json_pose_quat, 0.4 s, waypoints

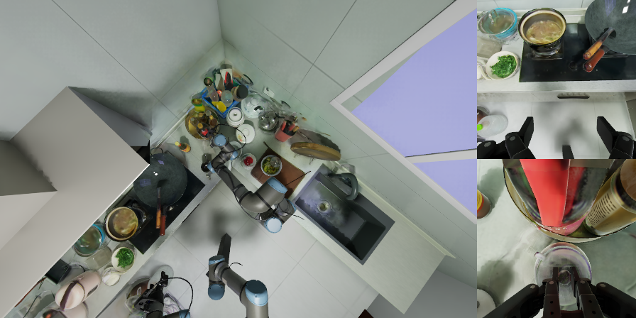R 749 -480 98, 31 0 -95, -1 -100 0, 20. L 370 358 413, 48 2 -88, 0 -100 -2, 87. Camera 418 -394 1453, 7 -7 -100, -74 -67 0
{"right": {"position": [0.749, -0.480, 0.098], "rotation": [0.001, -0.988, 0.003, -0.157], "gripper": 0.020}, "left": {"position": [0.370, 0.358, 0.413], "rotation": [0.009, -0.969, 0.002, -0.247], "gripper": 0.087}}

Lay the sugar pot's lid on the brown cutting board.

{"right": {"position": [0.749, -0.480, 0.106], "rotation": [0.001, -0.988, 0.004, -0.156], "gripper": 0.000}, "left": {"gripper": 0.088}}
